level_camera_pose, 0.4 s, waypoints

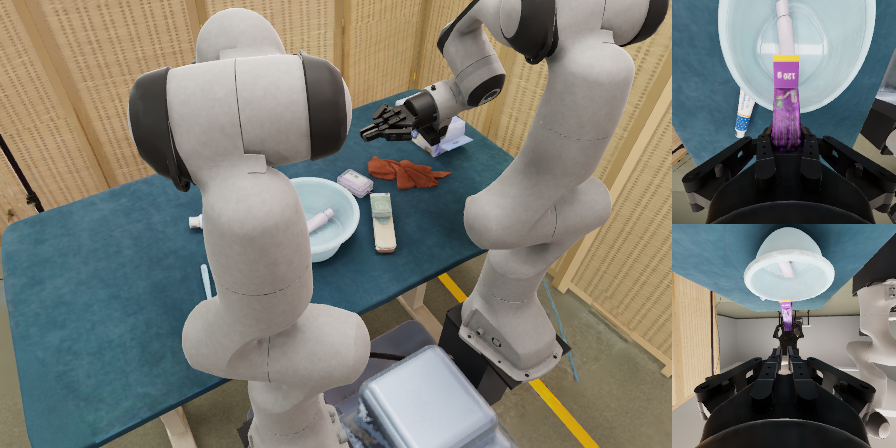R 77 677 938, -90 20 -38, 39 0 -92, 10. L -182 770 812, -19 98 -9, 52 2 -86, 37. Camera 942, 0 72 69, 100 0 0
R519669485410520462539500408010 L455693453481598491552502414037

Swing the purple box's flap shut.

R516668483410520462539500408010 L456684449513599508551500414037
